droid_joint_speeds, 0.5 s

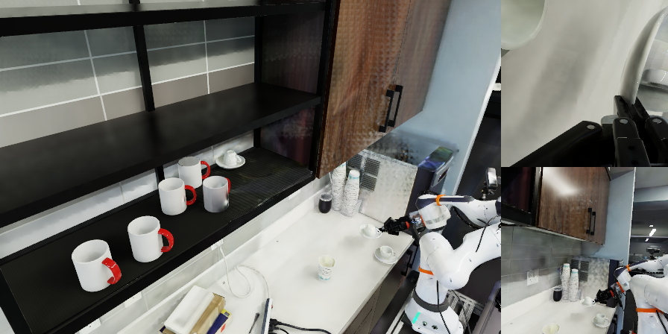R joints 38 -57 -110 -142 8 145 -32, 342 -320 130, 73 46 -51, 35 38 86, 5. Camera -101 1219 1307, 59 -65 -48, -73 -68 0

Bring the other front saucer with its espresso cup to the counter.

[0.06, -0.12, -0.20, 0.19, -0.06, -0.02, -0.09, 1.00]
